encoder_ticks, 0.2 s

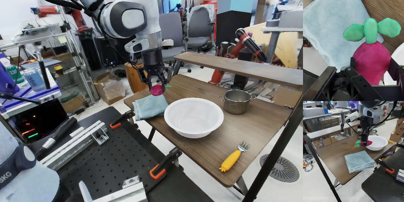R joints 52 19 -35 -138 19 152 147, 477 121 130, 0 -2 -100, 57 -82 2, 53. Camera 180 -333 420, 42 73 -53, 81 -57 -15
2641,2259,1647,476,2264,3781,3720,53

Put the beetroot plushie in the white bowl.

2592,2231,1637,458,2269,3777,3637,14
